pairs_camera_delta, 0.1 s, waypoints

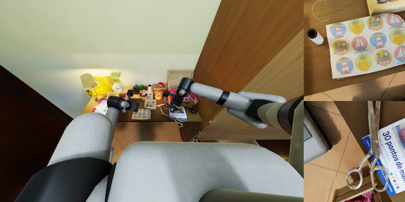R 165 45 648, -12 64 76, 48 -63 61, 89. L -149 44 653, 13 15 98, 97 17 -15, 89. Base. Camera 706, 1 -69 -73

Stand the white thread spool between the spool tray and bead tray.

R: position x=+0 y=+0 z=+0 rotation rx=-0.4 ry=+0.5 rz=+0.1 | L: position x=+0 y=+0 z=-1 rotation rx=-0.2 ry=+0.7 rz=+0.0 | base forward=+20 left=+0 turn_left=+0.0
